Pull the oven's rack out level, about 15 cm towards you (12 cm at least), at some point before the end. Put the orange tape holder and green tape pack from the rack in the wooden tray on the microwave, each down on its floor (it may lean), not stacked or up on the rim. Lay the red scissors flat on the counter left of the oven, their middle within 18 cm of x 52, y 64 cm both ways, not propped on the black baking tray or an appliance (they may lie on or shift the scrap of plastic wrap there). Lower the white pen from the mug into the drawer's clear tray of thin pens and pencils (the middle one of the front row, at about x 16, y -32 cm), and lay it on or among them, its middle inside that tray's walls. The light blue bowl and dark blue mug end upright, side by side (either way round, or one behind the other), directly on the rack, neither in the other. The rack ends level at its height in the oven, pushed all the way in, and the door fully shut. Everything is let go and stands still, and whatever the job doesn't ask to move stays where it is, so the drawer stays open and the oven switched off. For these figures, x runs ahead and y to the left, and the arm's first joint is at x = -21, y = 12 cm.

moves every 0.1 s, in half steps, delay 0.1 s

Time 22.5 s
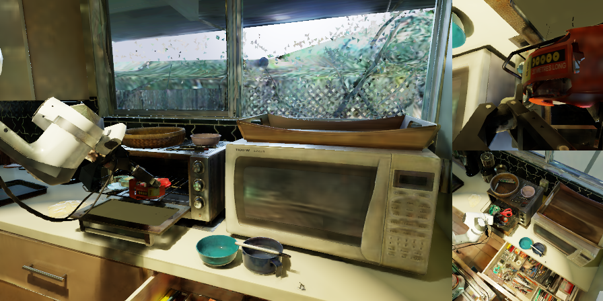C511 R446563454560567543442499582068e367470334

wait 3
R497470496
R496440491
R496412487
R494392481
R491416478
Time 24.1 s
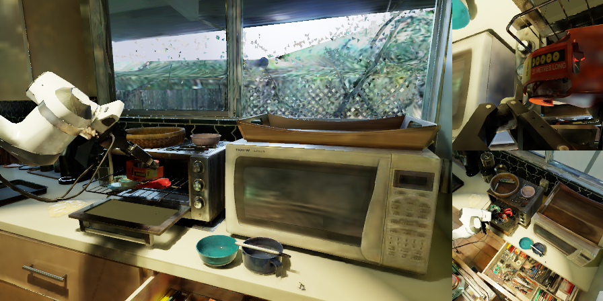C511 R445549453560567543442499581068e360469328

R500498496
hold
hold
hold
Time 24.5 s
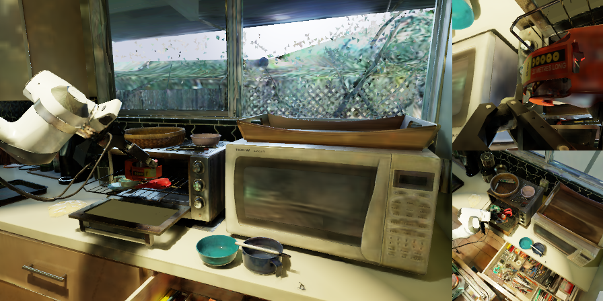C511 R445548452561567543443500582068e359469327

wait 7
R537470490504500497490
R570440477505500496490
R601410466506500492490
R610392464509498491490
R609386466510498489490
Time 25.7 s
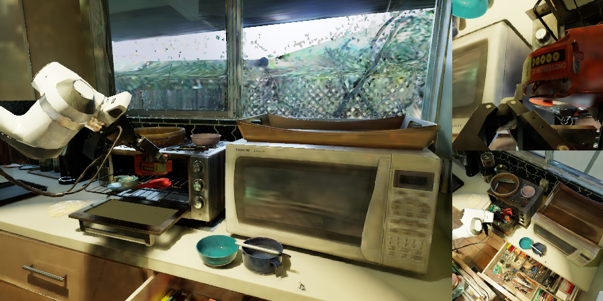C511 R456541447562566542444501583068e360469326

R606386469510498489490
R608390474510498489490
R612396479510496489490
R607412489509496491490
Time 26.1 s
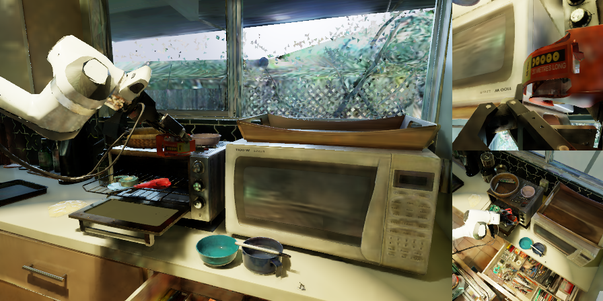C511 R473526440566562543445500584068e362469324

R599430499506496492490
R594444510506496492490
R571460519505496494490
R577462521506496492490
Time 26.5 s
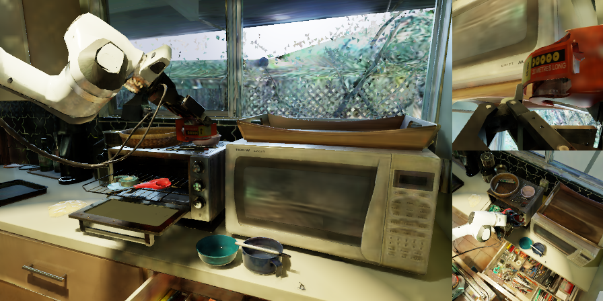C511 R487516435567560543446500584068e366469324

R583462522506496492490
R596456520506496492490
R580462519506498492490
R586464521506498492490
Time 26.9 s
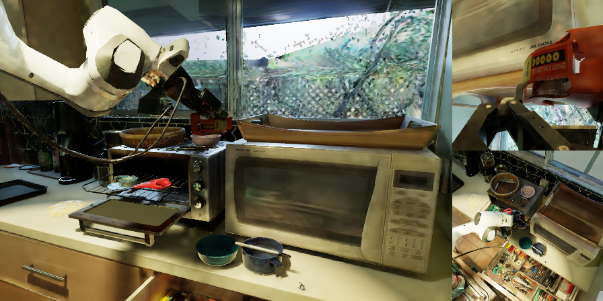C511 R497512435568559544445500584068e371469327

R590466526506498492490
R601464527507498490490
R587468524507498490490
R592470527505498489490
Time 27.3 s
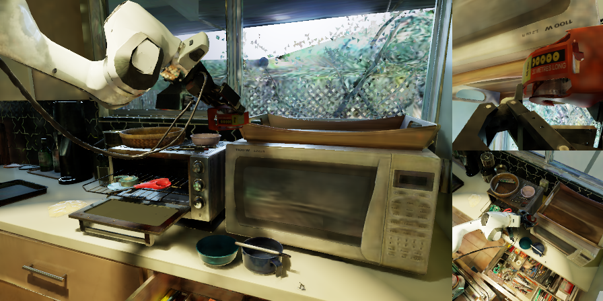C511 R508509436568558545445499584068e377471332

R596470527505498489490
R608468526505500489490
R593470521505500491490
R601472518505502491490
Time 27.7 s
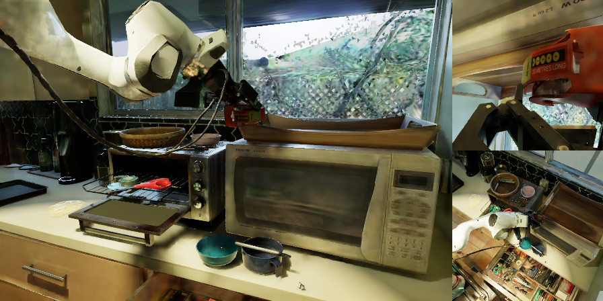C511 R519507438569556547444499583068e384473338

R604472517505502491490
R613470517505502491490
R593474516504502493490
R596478522
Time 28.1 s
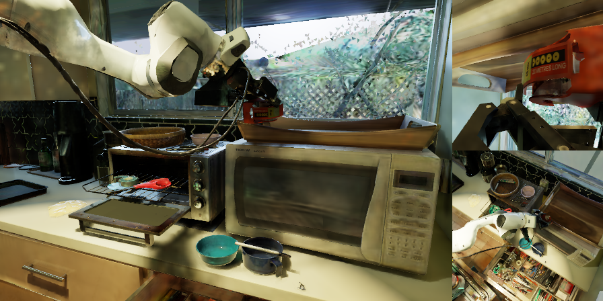C511 R531504439571553547445499583068e392478344

R597482530
R608480535
R593482530503500495490
R596490536503500495490
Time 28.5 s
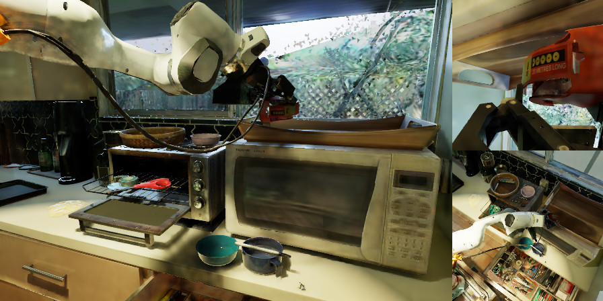C511 R542503441571553547445500584068e400484349

R597498543
R601500552
R586496542505500496490
R578510536505500494490
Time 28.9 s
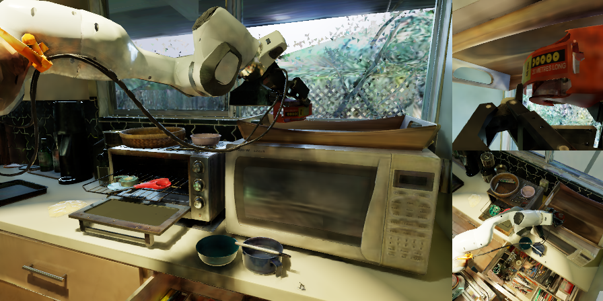C511 R553505447571553547445500583068e410494355

R567522528507502495490
R559526521506502496490
R549520514506502496490
R538516508506502496490
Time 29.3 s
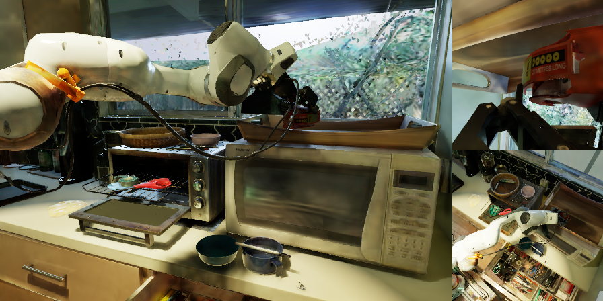C511 R560511452571552547445501583068e418505360

R530512502505502498490
R524510497
R519506494
R517506493505502498490
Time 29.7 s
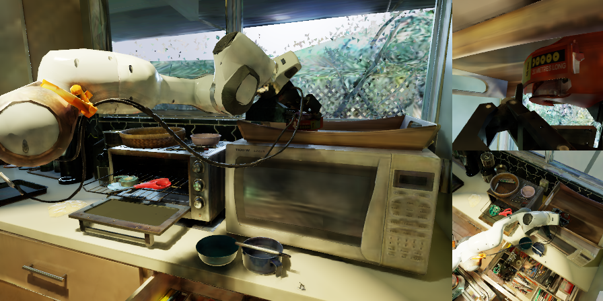C511 R562515453571552547444501583068e421511361

R517504493505502498490
R517506493506502496490
R517506493506502496490
R517500493506502496490
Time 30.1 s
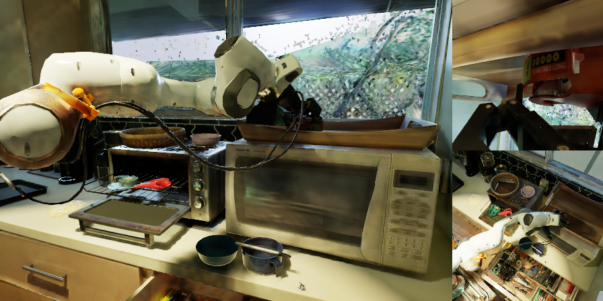C511 R563517454571553547444501583068e421512362

R515496492506502496490
R515490492507502495490
R515488492507502495490
R515488492507502495490
R514490491506502496490
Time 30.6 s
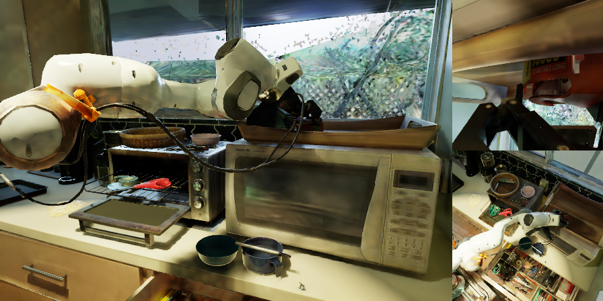C511 R563518454571553547445501583068e422512362

R514492491506502496490
R510494494
R505496498
hold
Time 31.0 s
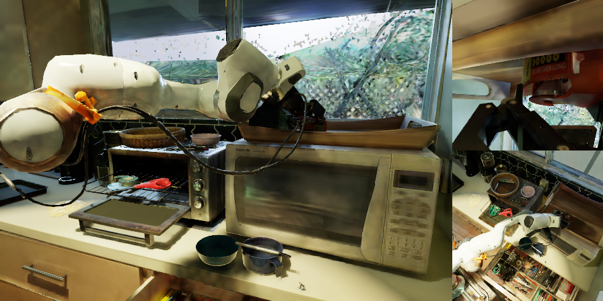C511 R565517452572550548445499584068e422512361

R498500504
hold
hold
hold
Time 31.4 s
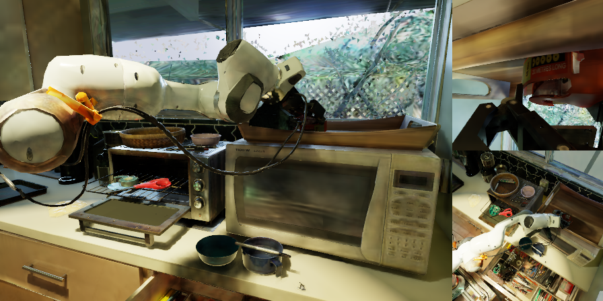C511 R565517453572550548445499584068e422513361

hold
R500500500498500499521
R500500500498500499521
R500500500498500499521
R500500500498500499514
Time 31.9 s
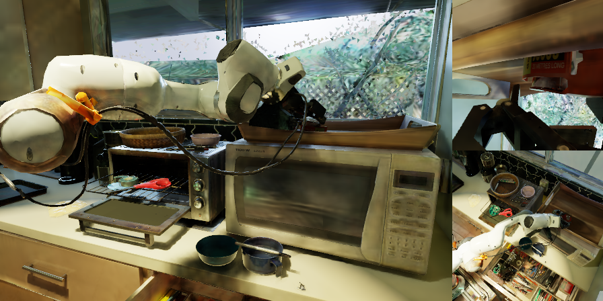C511 R565517453572550548445499584080e422513361

hold
hold
hold
hold
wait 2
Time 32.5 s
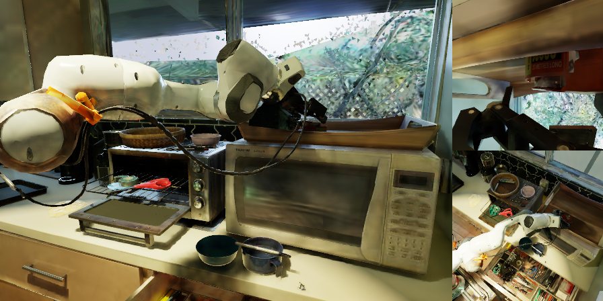C511 R565517453572550548445499583089e422513361

hold
hold
R480472487
R460442473
R431438464496500507500
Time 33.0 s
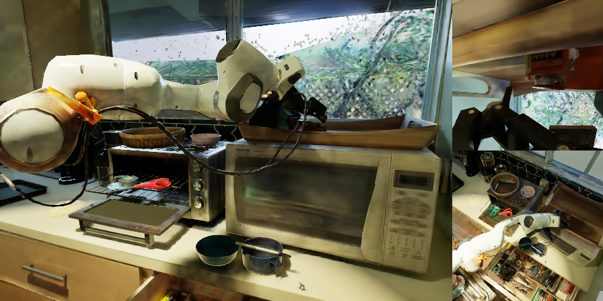C511 R564516453573549548445500583089e422511361

R406446459492498512500
R394464457489498517500
R381492457487496520500
R373514458483496525500
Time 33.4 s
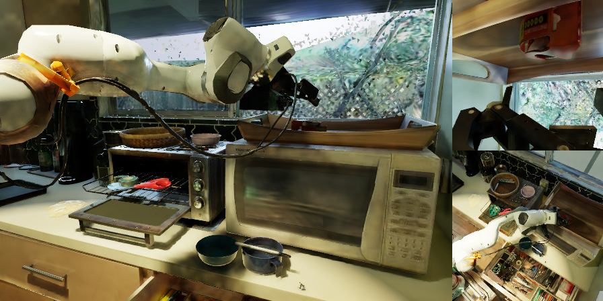C511 R556505451572549549444500583089e415500358

R367530457482494527500
R388532460484496523500
R386530459484496523500
R382530458484496523500
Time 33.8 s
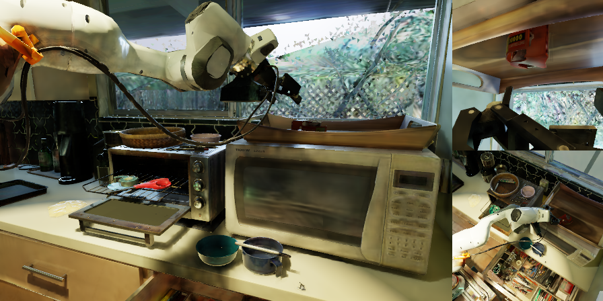C511 R543504449567557548442501581089e405489353

R375528458483496525500
R391524462486498522500
R386524464486498522500
R383526465486498522500
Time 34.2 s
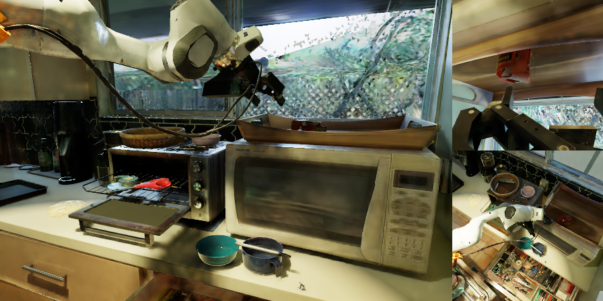C511 R531505447561565545439502579089e398482349

R373530467485498524500
R392526469489500521500
R388526472489500521500
R385528475488502523500
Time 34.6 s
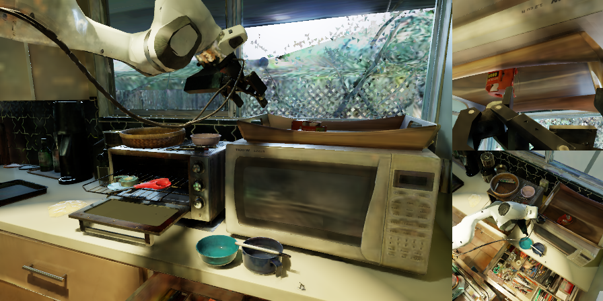C511 R519507445555571543438501578089e391478345

R375532476486502522500
R391528480488502519500
R389528484490502520500
R386532486489502521500
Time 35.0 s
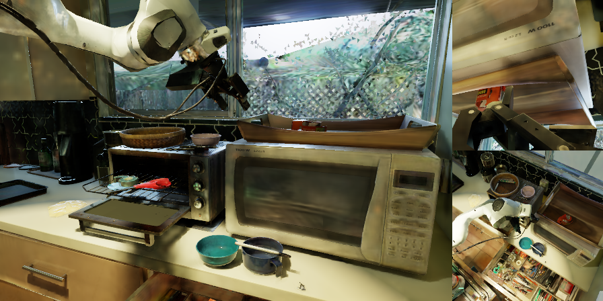C511 R507509445550577539437501578089e385475342

R378534489487504520500
R396530487489504517500
R394532493489504517500
R391534494488506519500
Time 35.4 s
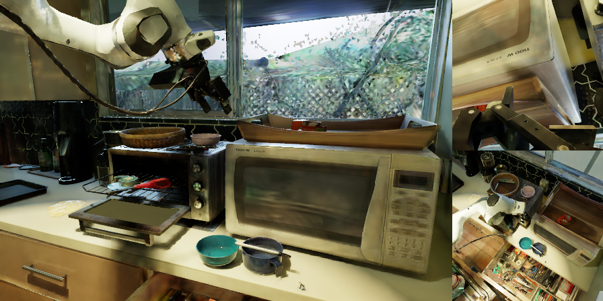C511 R495512446544582536438500578089e381473339

R383538496487506520500
R400532494489506517500
R401532496490506515500
R398536497489508517500
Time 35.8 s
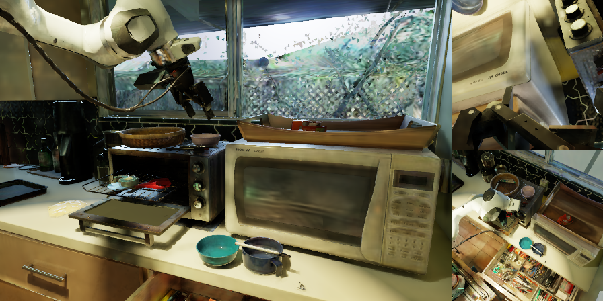C511 R483515449539586532439499579089e378472339

R389540502486510518500
R404534498488508514500
R403532500488508514500
R402534499488508514500
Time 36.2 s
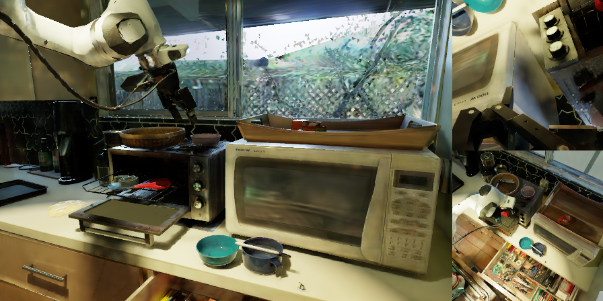C511 R472519453534590527441498581089e377472339

R394538502487510516500
R409532498489508512500
R408532500489508512500
R406534499488510514500
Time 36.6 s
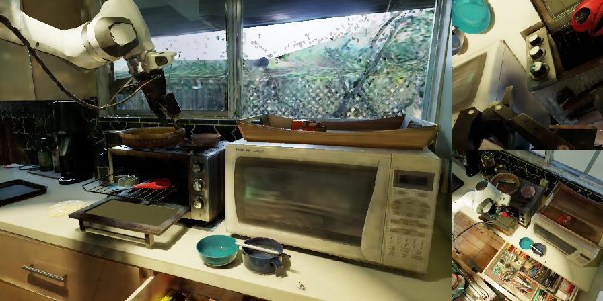C511 R460523456530593523443498582089e375472340

R397538503487510516500
R412532500488508514500
R412538504486508513500
R413544507486510513500
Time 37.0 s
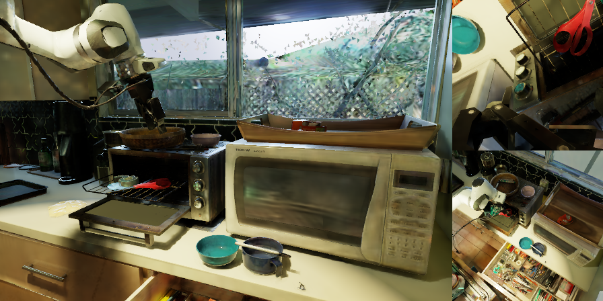C511 R449526459525595519446497584089e374472341

R406550512486510515500
R423542510488508514500
R429550511488506514500
R435560512488506514500
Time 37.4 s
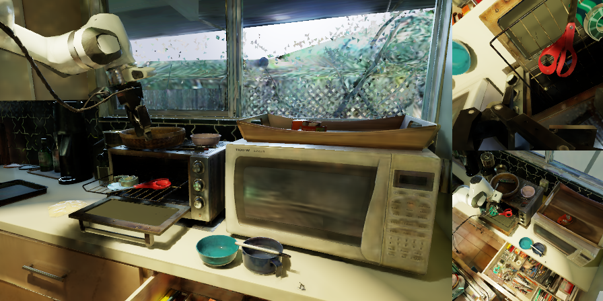C511 R438532462520597514448498586089e374473343

R432570515488506514500
R438562511489506512500
R446560508491506513500
R458554503492504512500
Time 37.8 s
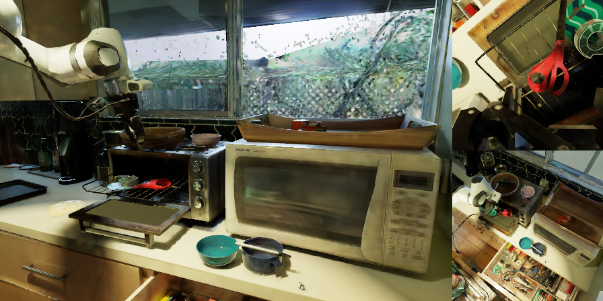C511 R432541465516598510450499586089e375474347

R463550501495504511500
R466544501495504511500
R466538501497504510500
R465532502498502508500
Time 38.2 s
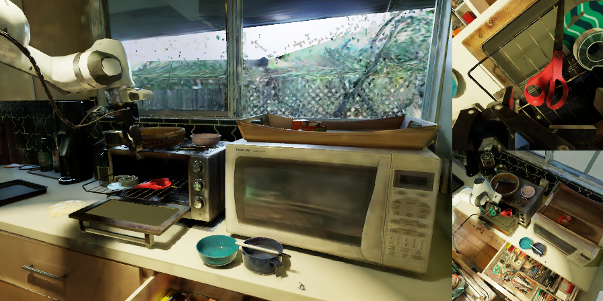C511 R430547467514599507450501587089e376475350

R467528503498502508500
R467528503500502509500
R470528502500504509500
R470528502500504509500
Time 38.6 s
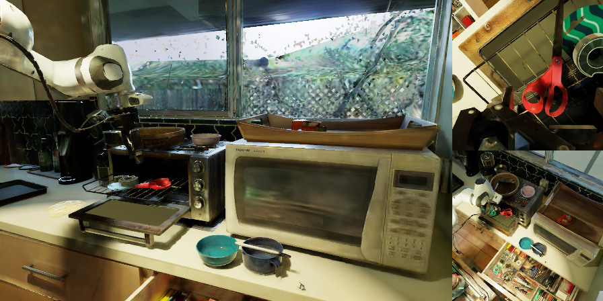C511 R429551467513599506450502587089e377476351

R470522502501504507500
R470516502501502507500
R470512501501502507500
R471508499502502505500
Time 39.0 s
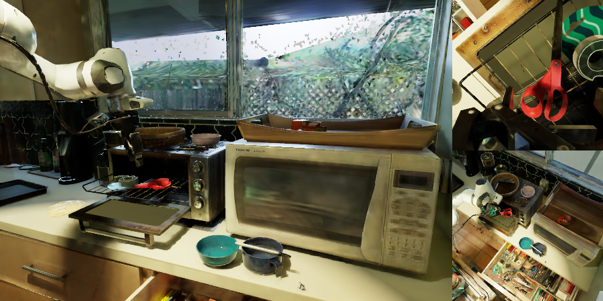C511 R429553468512599505450502587089e377476352

R473508500502504505500
R474508498502504505500
R477508497502502505500
R483506494
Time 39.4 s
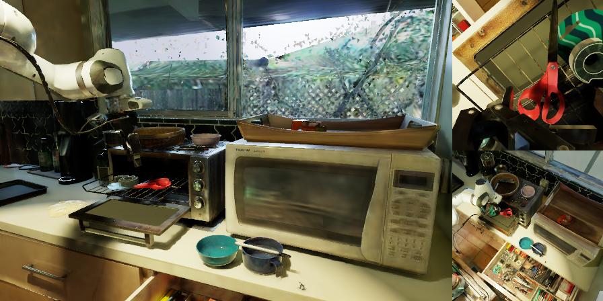C511 R427553468511599505451501587089e377476352

R490502493
R497498492
R499494493
R499494493
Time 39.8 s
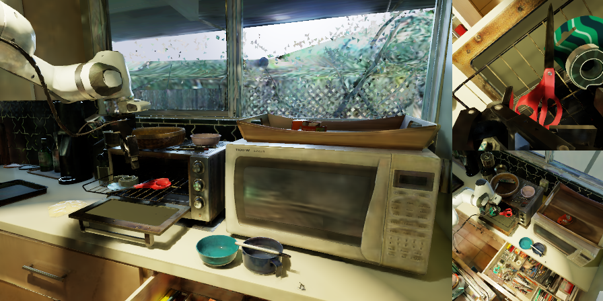C511 R425555468510599505451500587089e377476352

R500496496
R502498496
hold
hold
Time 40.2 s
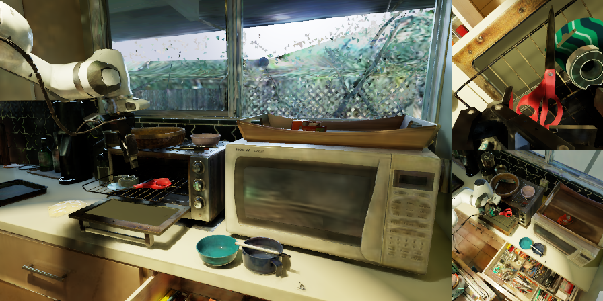C511 R425554467510599506451500587089e377476351

hold
hold
hold
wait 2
R500514504499500502460
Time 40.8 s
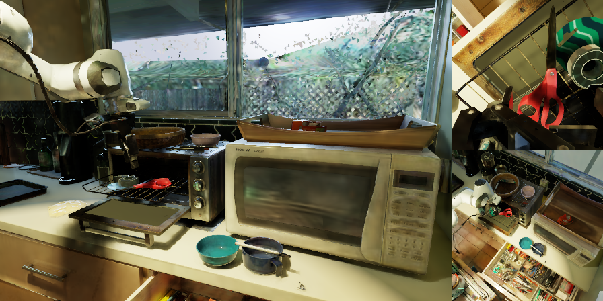C511 R425554467510599506452500587089e377476351

R501526507498498504460
R502538510498498504460
R504546513498496504460
R504552513498496504461
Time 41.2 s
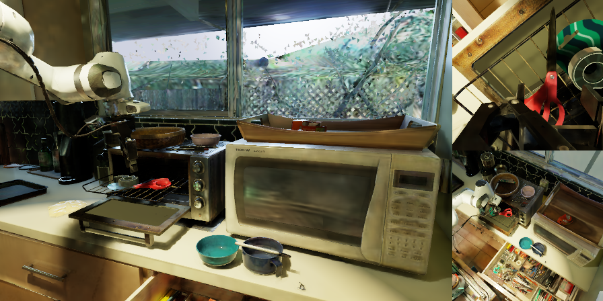C511 R425556467509599505452500588060e377476351

R503554511498496504471
R503542511499496502481
R502538510499496502491
R502532510
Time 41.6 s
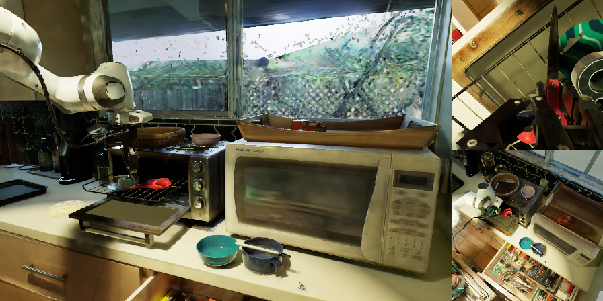C511 R425563468508600505452500588026e378477353

R501528507
R501524507
R501522507
R501522507
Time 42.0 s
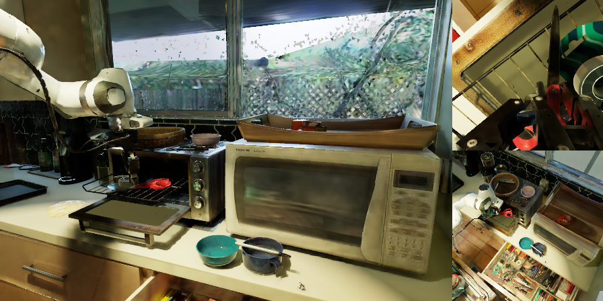C511 R425567469507600505451499587026e379478354

R501524507
R501526507
R501520507
R503514508
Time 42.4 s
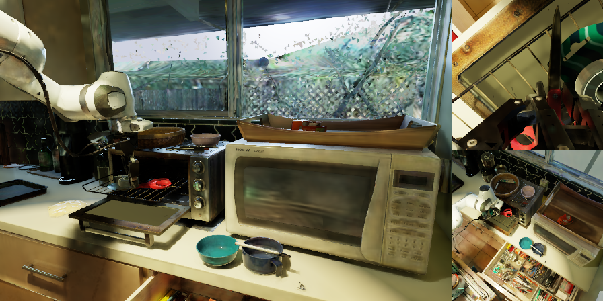C511 R425569469507600505451499587026e379478355

R503508508
R503506508
R503506508
R503506508
R502506505
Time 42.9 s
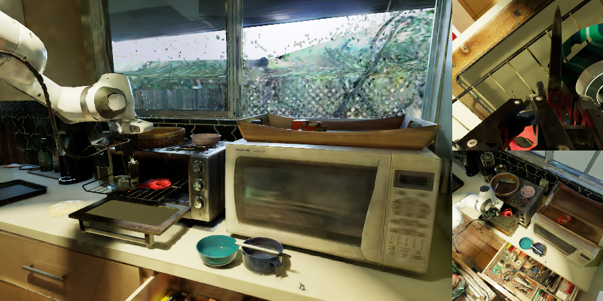C511 R425570469507600505451499587026e379478355

R502504505
R502502505
R502500505
R502500505
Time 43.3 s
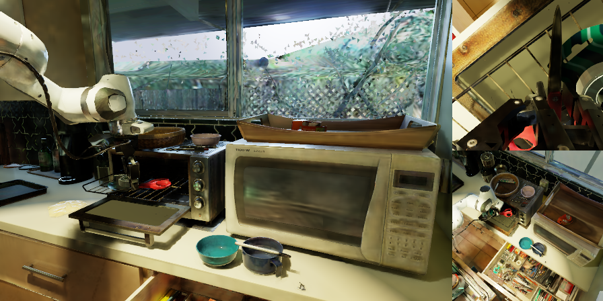C511 R425571469507600505451499587026e379478355

hold
hold
hold
hold
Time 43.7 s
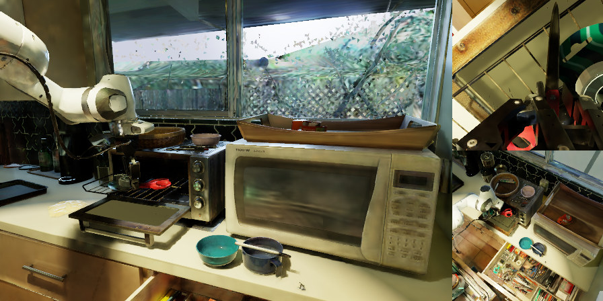C511 R425571470507600505450499587026e380479356

R502500496
R500500496
R500500496
R500500496498500499474
R503500495498500499474
R503500495498500499477
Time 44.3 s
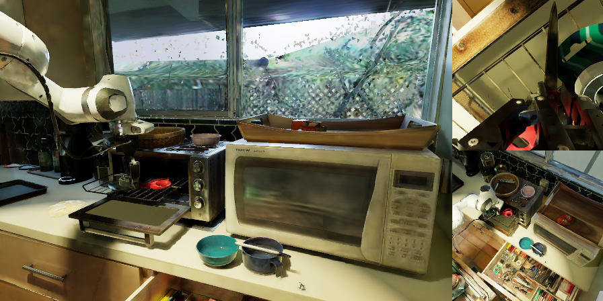C511 R425571470507600505450499587020e380479356

R503500495498500499483
R503500495498502499483
R500500496498502499483
R500500496
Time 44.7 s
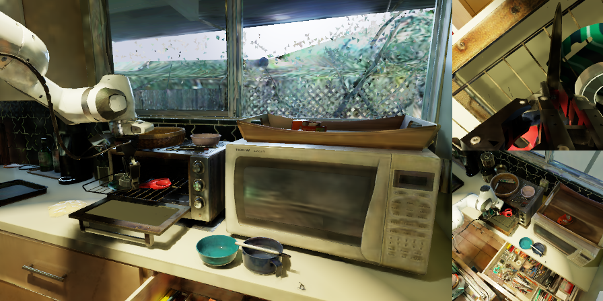C511 R425571470507600505450499586018e380479356

hold
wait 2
R499482497
R499466497
R496448494
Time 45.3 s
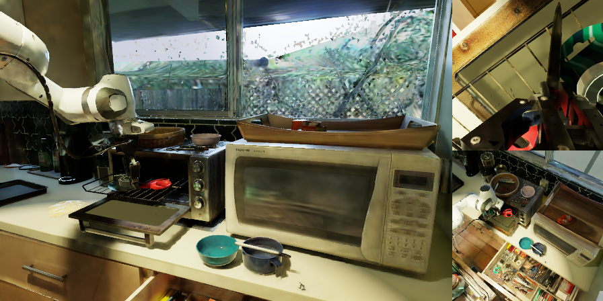C511 R425571469507600504450500587018e380479356

R493434492
R482436469
R475444453
R468456443
